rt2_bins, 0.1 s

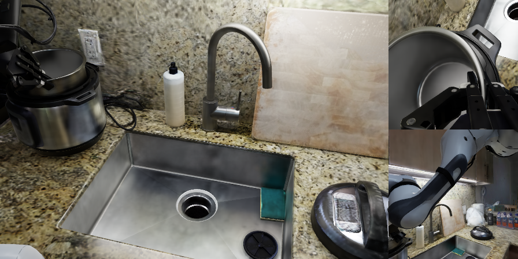R 546 285 384, 52 -38 -76, -82 -47 -33, 11. Camera -55 -287 787, 77 25 -59, 31 -95 0

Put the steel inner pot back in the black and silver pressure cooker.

0 128 128 126 128 128 128 255
